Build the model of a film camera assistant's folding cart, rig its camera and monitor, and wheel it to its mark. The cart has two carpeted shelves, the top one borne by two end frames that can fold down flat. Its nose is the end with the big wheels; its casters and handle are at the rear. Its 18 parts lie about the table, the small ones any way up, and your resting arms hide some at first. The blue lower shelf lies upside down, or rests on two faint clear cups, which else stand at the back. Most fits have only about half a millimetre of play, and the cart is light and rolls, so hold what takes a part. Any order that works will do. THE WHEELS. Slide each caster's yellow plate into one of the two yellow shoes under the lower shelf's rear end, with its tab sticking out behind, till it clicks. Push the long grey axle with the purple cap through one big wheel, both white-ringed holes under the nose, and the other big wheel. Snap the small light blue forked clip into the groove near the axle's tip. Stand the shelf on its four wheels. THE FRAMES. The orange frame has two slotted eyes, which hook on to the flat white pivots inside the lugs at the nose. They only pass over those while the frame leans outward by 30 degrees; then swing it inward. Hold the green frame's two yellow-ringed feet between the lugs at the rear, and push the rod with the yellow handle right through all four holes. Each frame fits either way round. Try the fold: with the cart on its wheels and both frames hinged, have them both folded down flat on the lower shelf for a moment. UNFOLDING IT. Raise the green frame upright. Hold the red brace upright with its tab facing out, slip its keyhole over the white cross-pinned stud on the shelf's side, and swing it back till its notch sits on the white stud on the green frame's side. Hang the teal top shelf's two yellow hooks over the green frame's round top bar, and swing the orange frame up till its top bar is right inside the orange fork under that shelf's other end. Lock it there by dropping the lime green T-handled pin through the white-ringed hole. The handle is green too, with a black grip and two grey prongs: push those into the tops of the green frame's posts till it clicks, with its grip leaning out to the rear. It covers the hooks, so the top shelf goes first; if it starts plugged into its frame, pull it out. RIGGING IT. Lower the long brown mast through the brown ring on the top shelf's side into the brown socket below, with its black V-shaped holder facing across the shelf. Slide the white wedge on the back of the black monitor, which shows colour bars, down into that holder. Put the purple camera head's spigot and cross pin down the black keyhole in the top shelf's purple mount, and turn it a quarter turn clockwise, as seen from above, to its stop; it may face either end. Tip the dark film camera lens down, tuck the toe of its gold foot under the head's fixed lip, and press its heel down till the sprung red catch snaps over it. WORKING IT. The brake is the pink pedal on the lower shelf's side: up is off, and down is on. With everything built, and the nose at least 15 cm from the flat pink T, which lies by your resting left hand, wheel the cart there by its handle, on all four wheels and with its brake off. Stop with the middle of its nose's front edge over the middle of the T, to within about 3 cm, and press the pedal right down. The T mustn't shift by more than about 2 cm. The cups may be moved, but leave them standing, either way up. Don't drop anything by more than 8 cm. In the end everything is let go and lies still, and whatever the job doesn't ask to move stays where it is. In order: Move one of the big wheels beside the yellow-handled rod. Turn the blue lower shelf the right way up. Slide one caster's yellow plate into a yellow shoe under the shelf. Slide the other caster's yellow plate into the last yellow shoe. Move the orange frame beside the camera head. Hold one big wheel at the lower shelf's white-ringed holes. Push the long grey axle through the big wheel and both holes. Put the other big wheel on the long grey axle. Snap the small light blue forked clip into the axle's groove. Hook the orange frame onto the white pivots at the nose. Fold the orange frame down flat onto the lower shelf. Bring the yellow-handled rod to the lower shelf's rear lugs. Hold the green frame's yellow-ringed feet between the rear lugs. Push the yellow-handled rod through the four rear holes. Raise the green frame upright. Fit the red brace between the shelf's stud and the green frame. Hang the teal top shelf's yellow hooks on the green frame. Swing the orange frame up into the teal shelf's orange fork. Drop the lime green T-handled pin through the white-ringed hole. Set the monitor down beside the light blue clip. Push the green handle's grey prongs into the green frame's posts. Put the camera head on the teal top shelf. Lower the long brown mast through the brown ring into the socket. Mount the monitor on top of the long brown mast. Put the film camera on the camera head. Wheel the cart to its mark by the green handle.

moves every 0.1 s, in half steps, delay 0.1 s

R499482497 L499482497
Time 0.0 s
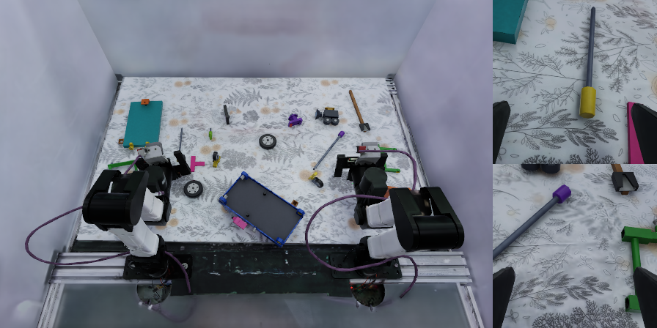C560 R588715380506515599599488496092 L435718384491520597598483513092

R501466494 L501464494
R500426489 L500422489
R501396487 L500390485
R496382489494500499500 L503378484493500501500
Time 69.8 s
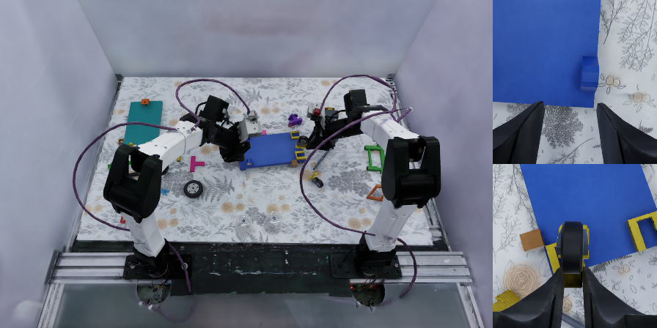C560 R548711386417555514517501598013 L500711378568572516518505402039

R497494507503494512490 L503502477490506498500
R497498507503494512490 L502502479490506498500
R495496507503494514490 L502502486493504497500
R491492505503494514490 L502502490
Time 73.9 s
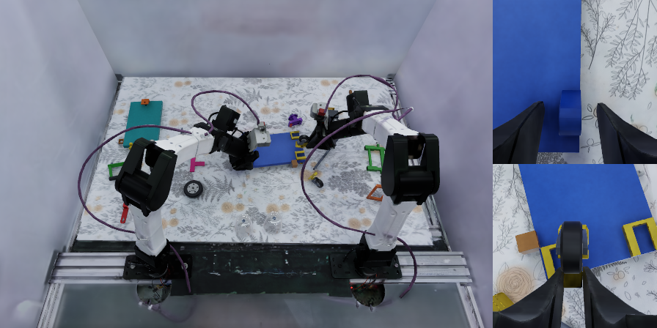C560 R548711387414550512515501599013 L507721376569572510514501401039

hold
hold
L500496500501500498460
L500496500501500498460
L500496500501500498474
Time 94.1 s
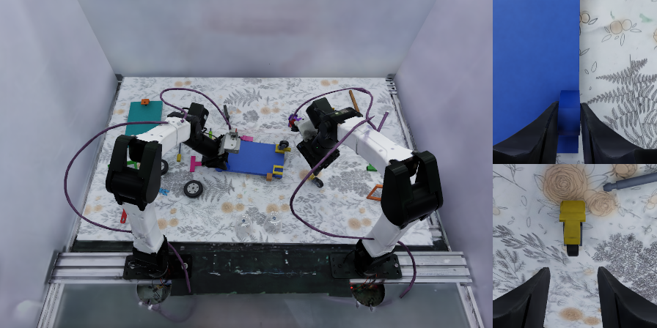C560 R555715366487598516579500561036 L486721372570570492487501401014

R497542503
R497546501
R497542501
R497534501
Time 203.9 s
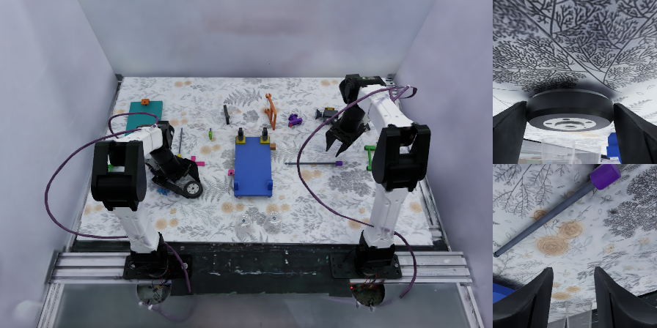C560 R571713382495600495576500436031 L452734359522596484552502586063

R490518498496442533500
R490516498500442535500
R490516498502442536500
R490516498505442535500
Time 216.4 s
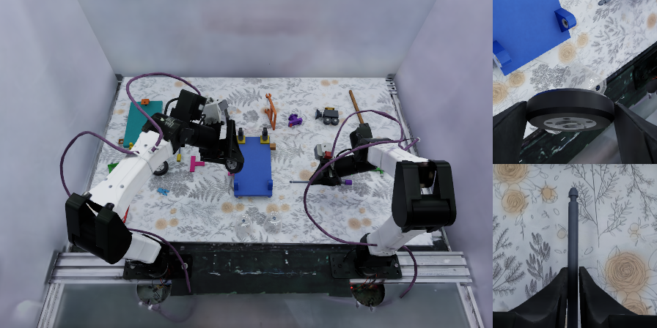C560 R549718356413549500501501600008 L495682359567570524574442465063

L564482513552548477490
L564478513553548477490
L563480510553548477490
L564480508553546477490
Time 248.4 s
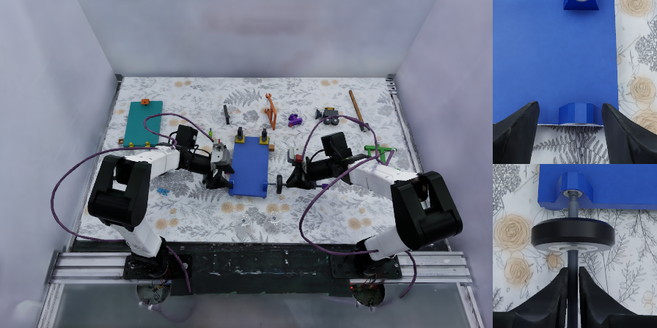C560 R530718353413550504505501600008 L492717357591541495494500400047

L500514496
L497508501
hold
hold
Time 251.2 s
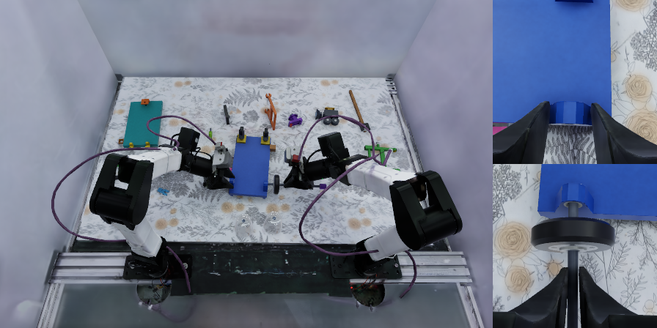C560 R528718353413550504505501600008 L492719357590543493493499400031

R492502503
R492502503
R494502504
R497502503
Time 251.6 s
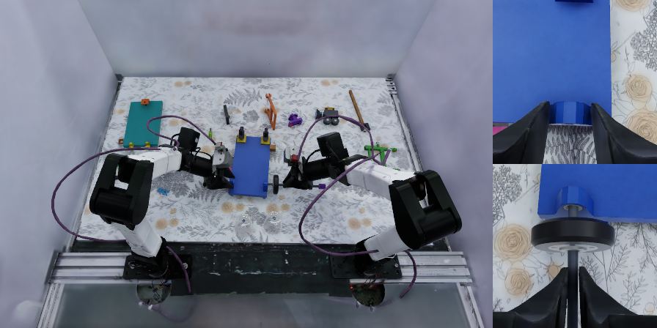C560 R527718353413550504505501600008 L492719357590543493493499400031

hold
hold
hold
hold
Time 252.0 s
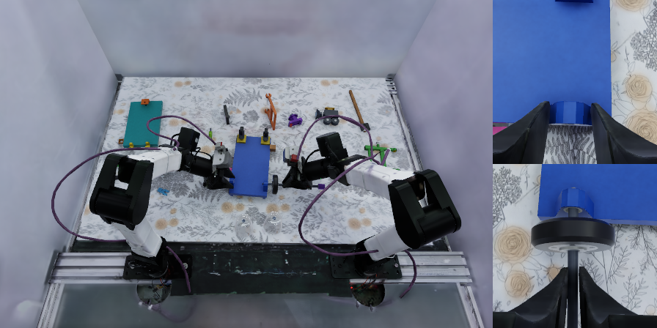C560 R527719353413549504505501600008 L492719357590543493493499400031

R492500503
R485500504
R481500505
R485500504
R486500503
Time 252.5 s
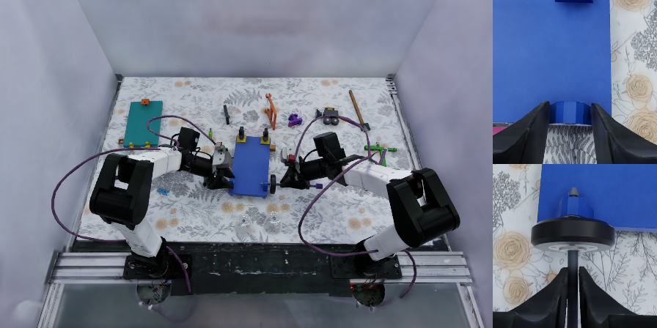C560 R525719354413550504505501600008 L492719357590543494493499400031

R483500504
R481500505
R481500503
R488500503
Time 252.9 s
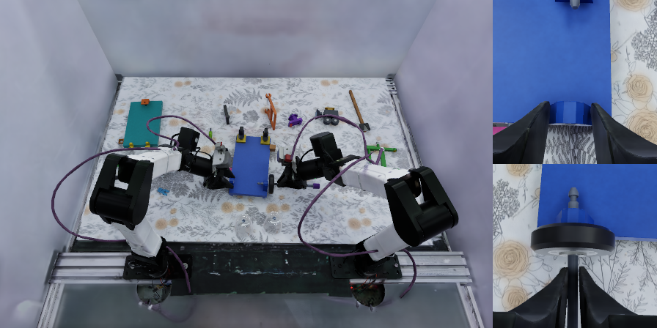C560 R522719354413550504505501600008 L492719357590543494494499400031

R492500503
hold
hold
hold
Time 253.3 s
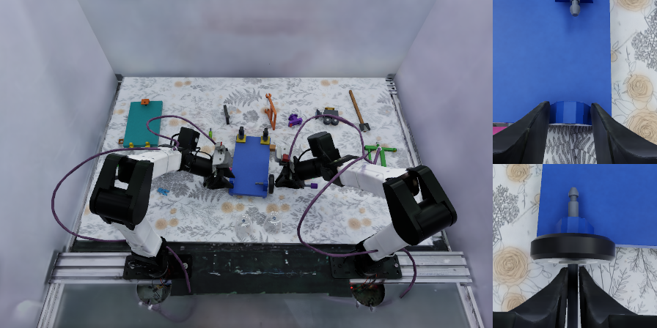C560 R521719354413549504505501600008 L492719357590543494494499400031

hold
hold
R502500501501502498540
R502500501501502498540
R504500502500502500540
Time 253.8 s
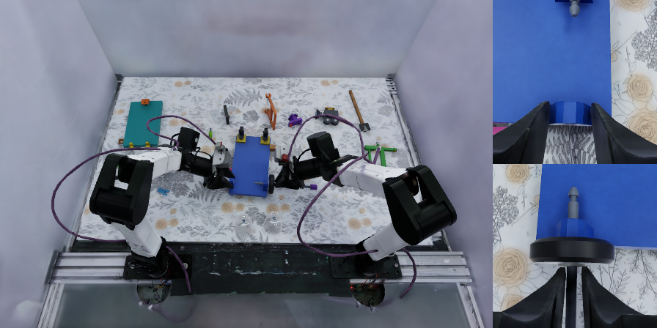C560 R521718355413550505505500600044 L492719357590543494494499400031

R503502497498500499511
R504502495498500499507
R504502495
R504502495
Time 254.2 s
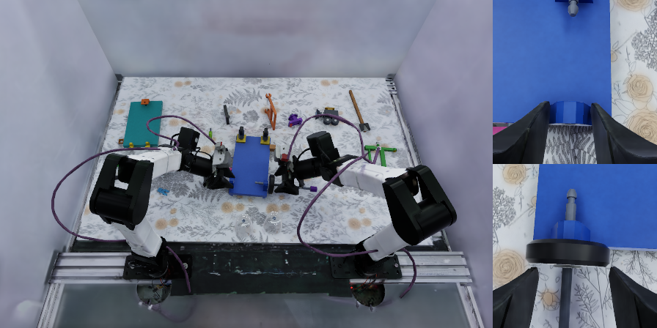C560 R520718355413550505505499600054 L492719357590543494494499400031

R504502495
R504502495
R518496495
R531488494499500502500
R558478492499500506488
R576470491500498511488
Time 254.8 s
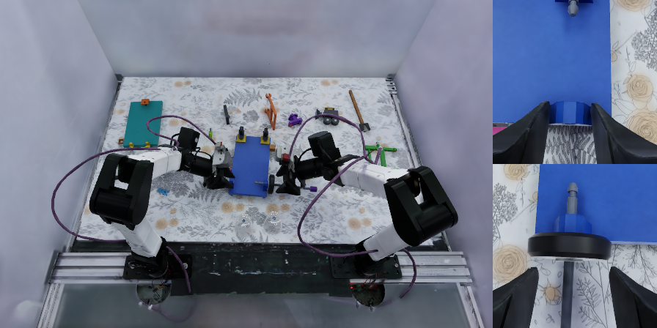C560 R524717355414550507508500600052 L492719357590543494494499400031

R562480483498494510491
R563492471496488509500
R563498466497486512500
R559496469497486512500
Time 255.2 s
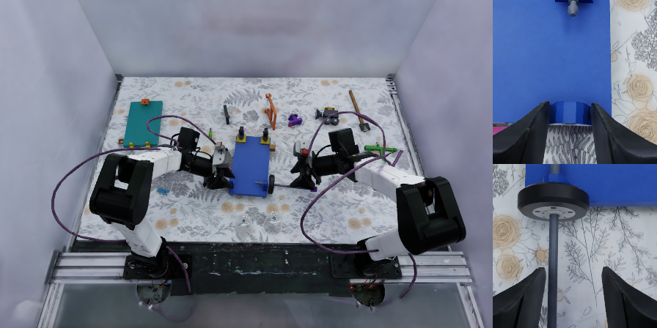C560 R535715356412547508509500600043 L492719357590543494494499400031

R557490474501490513500
R542486474501486513500
R535488474501486513500
R530492476498488514500
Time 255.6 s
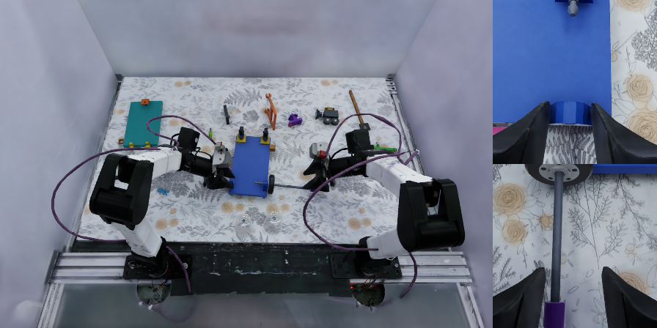C560 R545714355411545508509499600043 L492719357590543494494499400031

R524496475496490514500
R510496476497492512500
R506492481497492512500
R506490485497494512500
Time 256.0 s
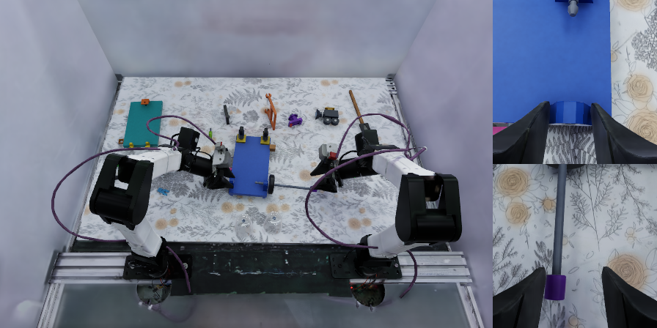C560 R549714354410544507506498600043 L492719357590543494494499400031

R510490487497496512500
R512492488494496513500
R511492485494496513500
R506492487494496513500
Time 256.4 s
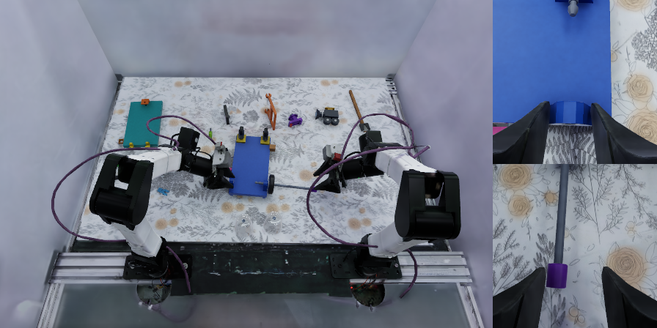C560 R552714354410543506506498600043 L492719357590543494494499400031

R499490487495498511500
R493490486495498511500
R491490490495498511500
R491490490495498511500
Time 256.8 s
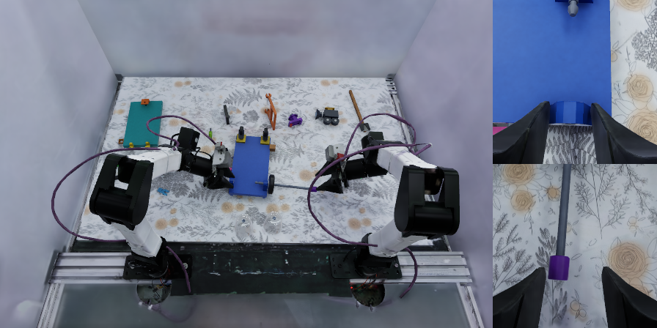C560 R553714353410543505505498600043 L492719357590543494494499400031

R492490492495500511500
R494490493496500509500
R495494496498500506500
R499496497
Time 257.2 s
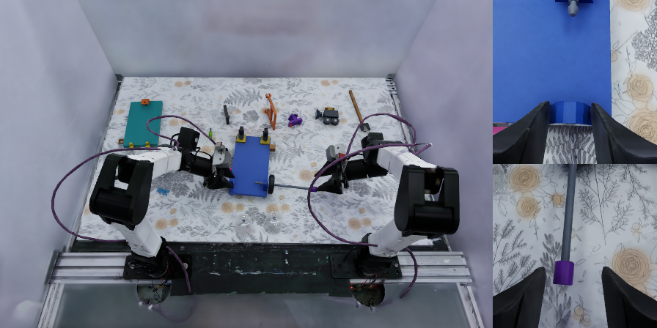C560 R552713352408539504504500600043 L492719357590543494494499400031

R500500500
hold
hold
hold
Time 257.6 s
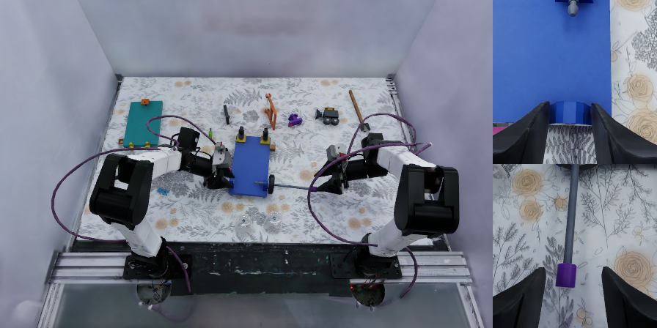C560 R552713352408538504504500600043 L492719357590543494494499400031

hold
R496508498500504500500
R493514495500508500500
R491522492500510500500
R488526486500510500500
R491522492500510500500
R489520495500506500500
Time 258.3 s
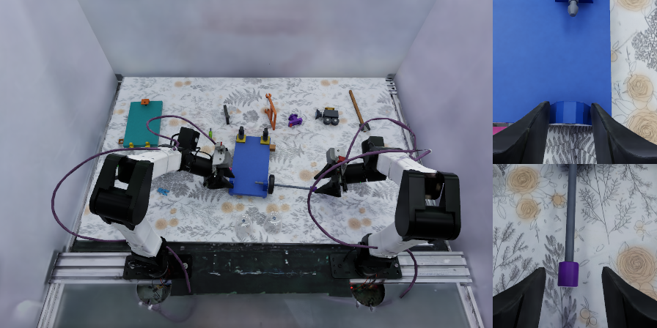C560 R551716351408539509510500600043 L492719357590543494494499400031

R491520496
R492522494
R492526492
R493524491
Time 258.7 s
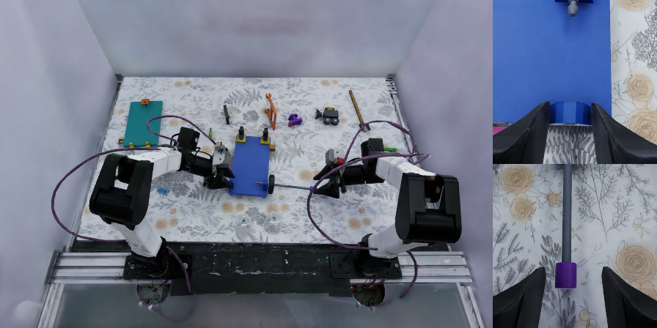C560 R551717352408538511511499599043 L492719357590543494494499400031

R492520488
R492516488
R493514486
R493514486
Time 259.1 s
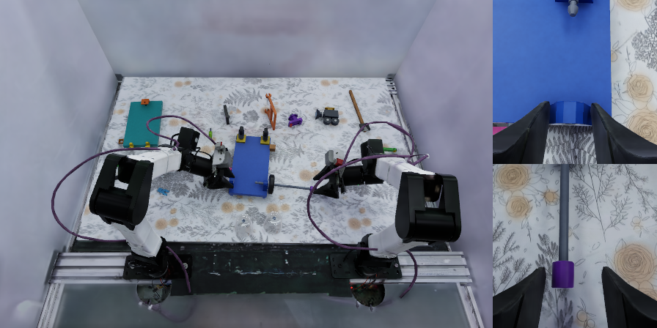C560 R551718352408538511511498599043 L492719357590543494494499400031

R492514483
R493512486
R497508492
hold
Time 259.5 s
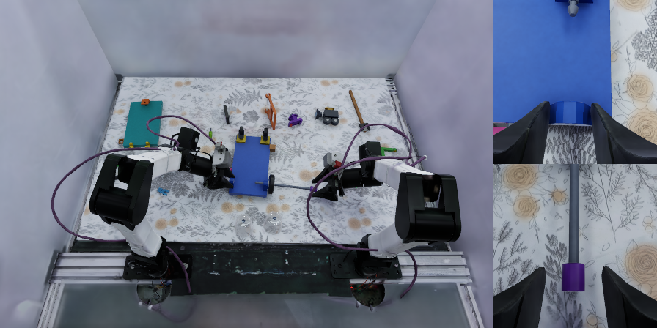C560 R550720350408538509511501599043 L492719357590543494494499400031

hold
hold
hold
R500500500501502498460
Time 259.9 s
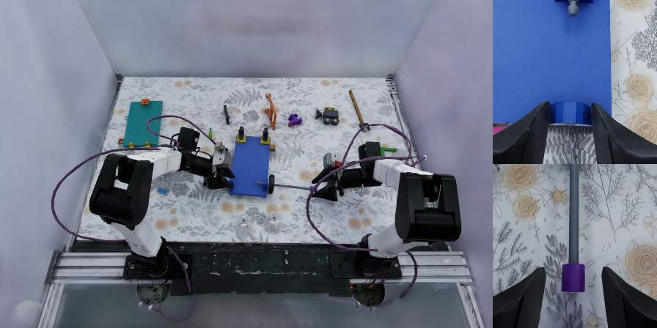C560 R550720350408538510511501599043 L492719357590543494494499400031

R500500500501500498460
R500500500501500498470
R502498501501500498484
R502498501501500498484
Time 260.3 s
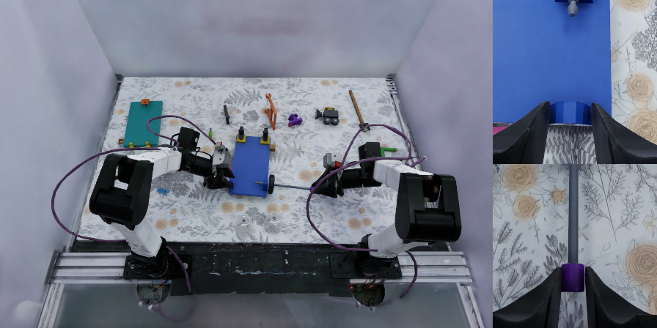C560 R550720350408538510511501599017 L492719357590543494494499400031

R502500501501500498484
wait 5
R501494503501498498490
R498488504500496496490
R494488504498496495490
R487490505500496496490
R488492503
R483494504
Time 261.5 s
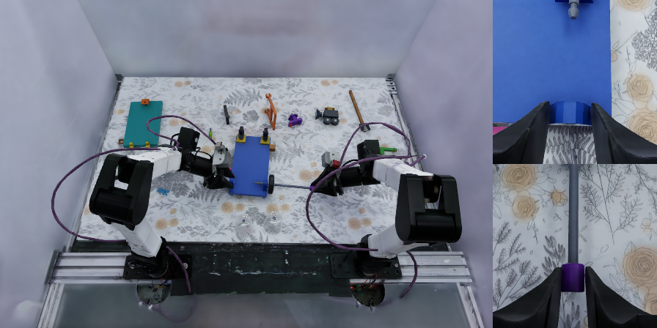C560 R549719351409541509509499600017 L492719357590543494494499400031

R481496503
R480498502
R485498500
R490500498
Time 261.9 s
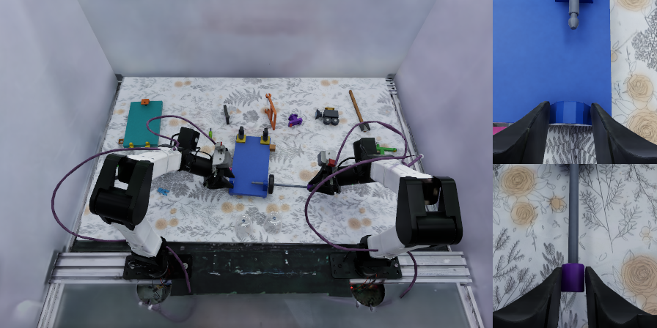C560 R547719351410542508509500600017 L492719357590543494494499400031

R495500496
R497500497
R497500497
R496500498
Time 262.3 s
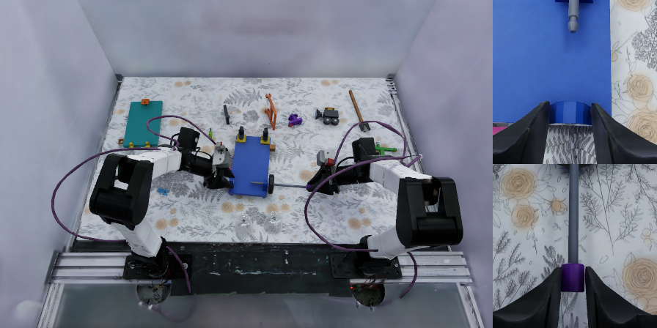C560 R547719351410542508509501600017 L492719357590543494494499400031

R496500498
hold
hold
hold
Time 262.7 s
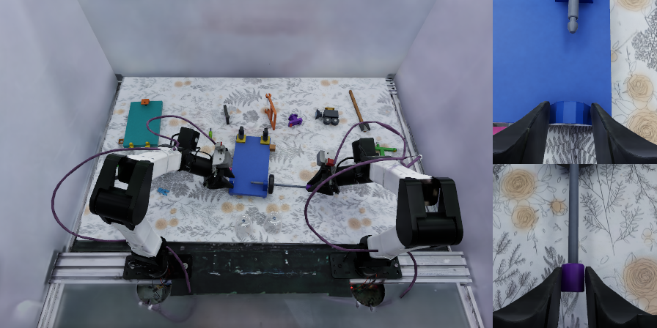C560 R547719351409541508510501600017 L492719357590543494494499400031

hold
R485498500
R473498501
R464498502
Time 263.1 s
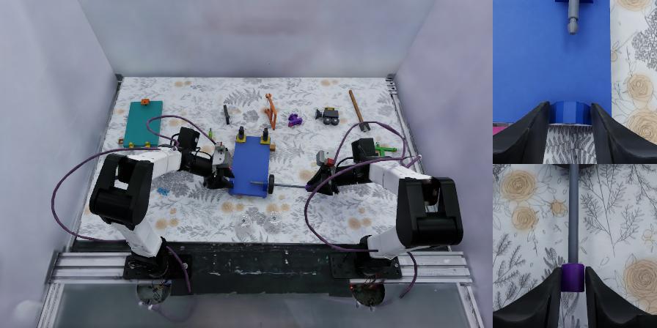C560 R545719351409541508509501600017 L492719357590543494494499400031

R464498502
R469498502
R475498502
R480498502
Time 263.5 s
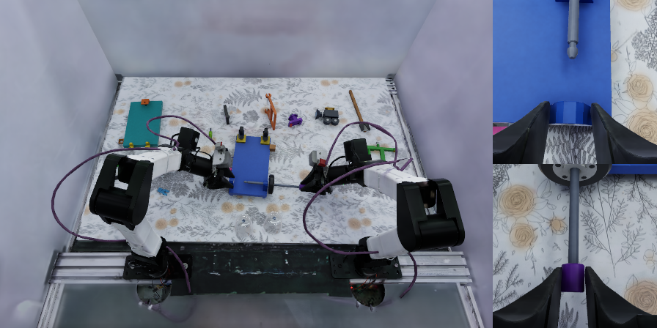C560 R540719352409541508509500600017 L492719357590543494494499400030

R480498502
R480498502
R480498502
R486498503
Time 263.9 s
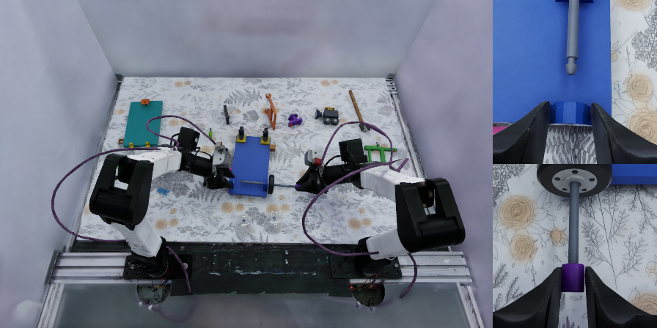C560 R537719352409541508509501600017 L492719357590543494494499400030

R490498502
R495498502
hold
hold
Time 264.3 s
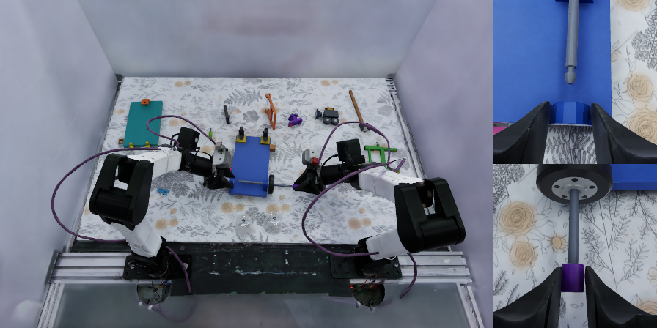C560 R536719352409541508510502600017 L492719357590543494494499400030

hold
R494498504
R489496504
R485496504
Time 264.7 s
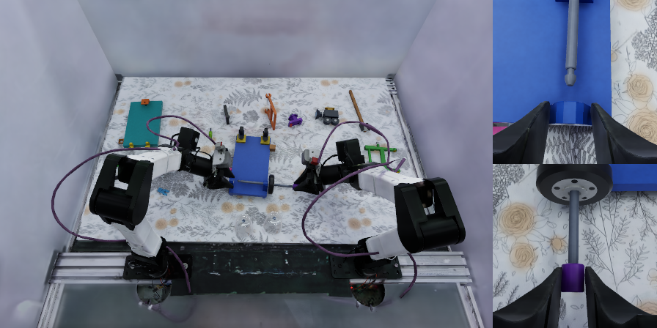C560 R536719352409541508509502600017 L492719357590543494494499400030

R482494505
R481496505
R481496505
R481496505
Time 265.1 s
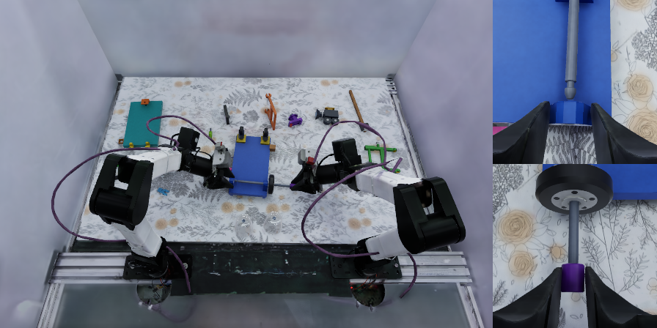C560 R533719352409542508509501600017 L492719357590543494494499400030

R481498505
R483498504
R485498504
R488498503
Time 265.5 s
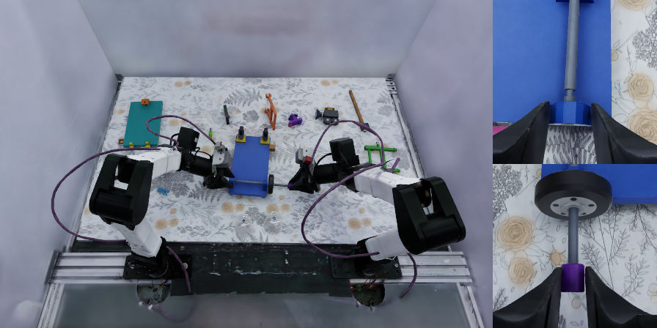C560 R532718353410542509511502599017 L492719357590543494494499400030

R490500502
R492500503
R492500503
R492500503
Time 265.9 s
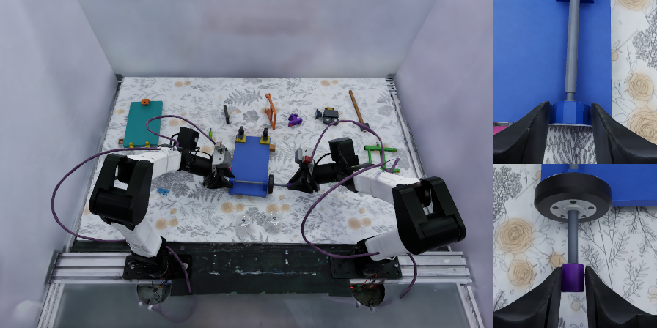C560 R531718353409542509510501599017 L492719357590543494494499400030

R495500502
hold
hold
hold
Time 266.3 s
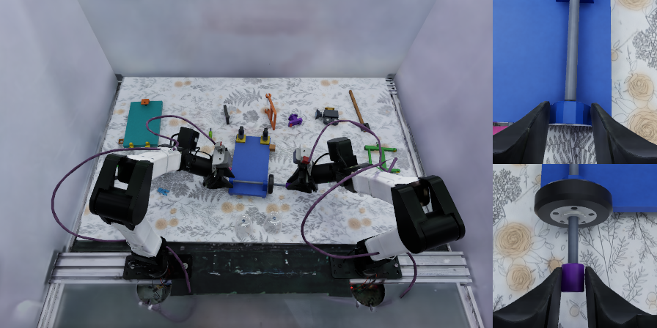C560 R530718353409541508510501600017 L492719357590543494494499400030

R488500502
R475500502
R465500505
R461500505
R465500505
R474500504
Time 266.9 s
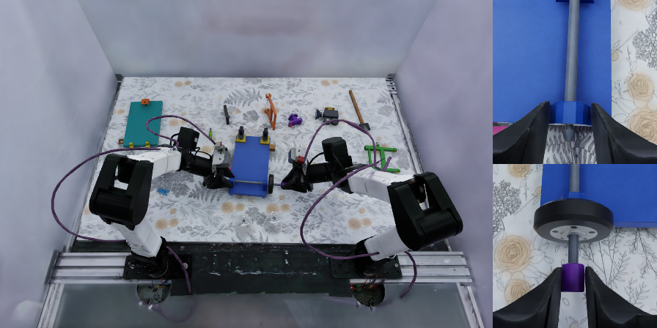C560 R525718353409540508509500600017 L492719357590543494494499400030

R479502504
R481502505
R479502504
R478500506
